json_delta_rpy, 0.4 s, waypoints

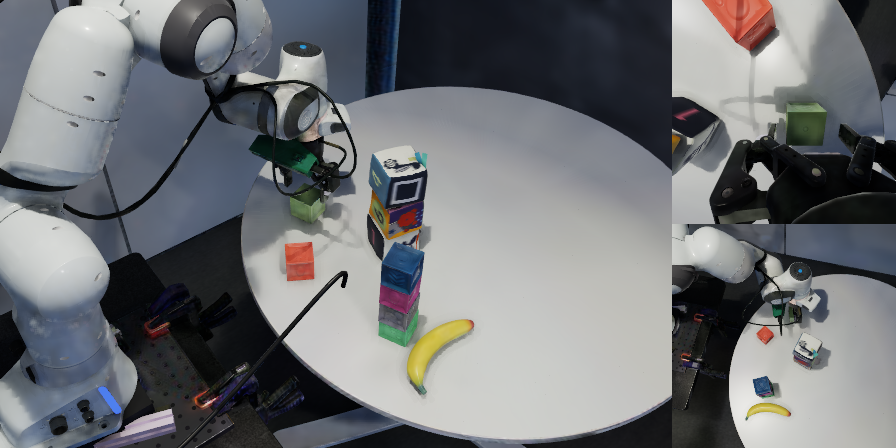R 546 191 58, -1 0 -100, -35 94 0, 88. Camera -54 -715 1064, 42 56 -71, 80 -60 0

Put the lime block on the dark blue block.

{"arm": {"position": {"x": 2.3, "y": 0.4, "z": -27.3}, "rotation": {"roll": 0.2, "pitch": -0.4, "yaw": -0.1}}}
